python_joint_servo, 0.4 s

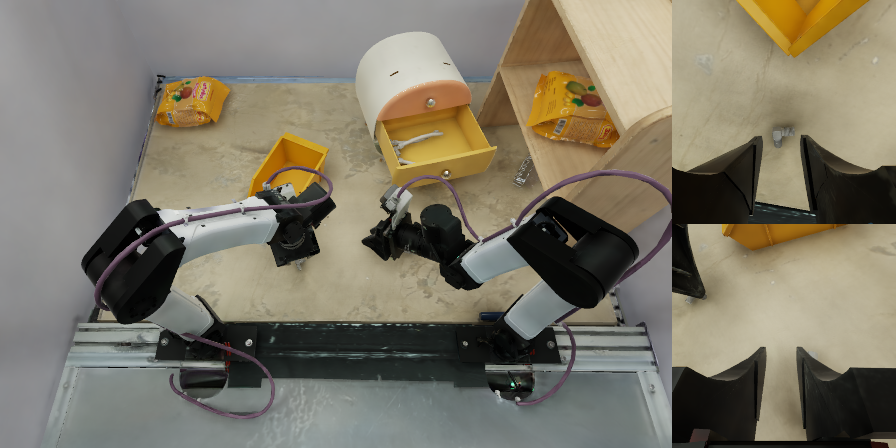R joints 42 92 16 55 -15 3, 234 -34 46, 50 79 -36, 81 -57 -15, 30. L joints -47 86 46 -40 -18 -66, 191 130 33, 33 9 -94, 34 -94 3, 40. Camera -168 31 879, 46 1 -89, 1 -100 -1
right.servo_j([0.734, 1.601, 0.278, 0.954, -0.255, 0.052])
right.gripper.move(0.030)
left.servo_j([-0.814, 1.499, 0.812, -0.703, -0.309, -1.144])
left.gripper.move(0.040)

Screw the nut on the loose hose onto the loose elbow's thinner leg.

right.servo_j([0.667, 1.632, 0.290, 0.955, -0.233, 0.061])
left.servo_j([-0.812, 1.568, 0.808, -0.672, -0.305, -1.183])
left.gripper.move(0.041)
